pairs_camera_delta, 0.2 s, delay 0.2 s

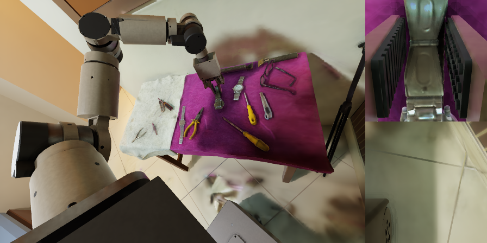R 618 553 421, 63 19 75, 64 42 -64, 76. L 154 -140 705, 43 47 77, 90 -16 -41, 20. Base. Head 49 69. Camera 579, -43 -47 -77

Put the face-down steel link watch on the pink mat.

R: rotation rx=-0.1 ry=+0.0 rz=+0.0 | L: position x=+5 y=+5 z=+9 rotation rx=+0.1 ry=-0.3 rz=+0.5 grip=+16 | base forward=+0 left=+0 turn_left=+0.0
